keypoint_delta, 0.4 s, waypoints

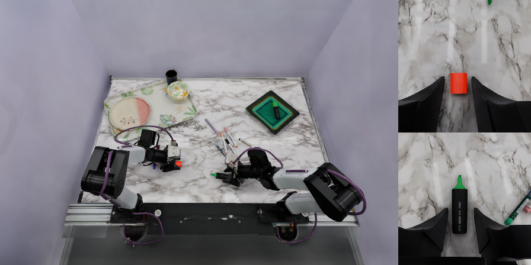R 128 947 322, -85 51 14, 17 0 99, 45. L -85 947 382, 86 50 5, 6 -1 -100, 44. Camera 966, 1 87 50, 100 -1 0

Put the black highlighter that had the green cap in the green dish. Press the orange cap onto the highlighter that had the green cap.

R500500499509504542495504454 L500501500496501542502500454
